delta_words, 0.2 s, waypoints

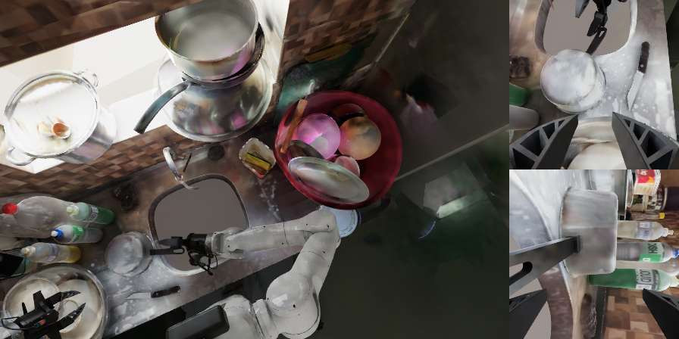R -317 1098 24, -98 18 2, -18 -98 1, 89. L -526 937 -153, 39 85 36, 46 16 -87, 43. Camera 1159, 0 96 26, 100 0 0

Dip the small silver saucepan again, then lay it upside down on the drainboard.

R right 1 up 4 away 2 tipaway 0 open 1 L open 1
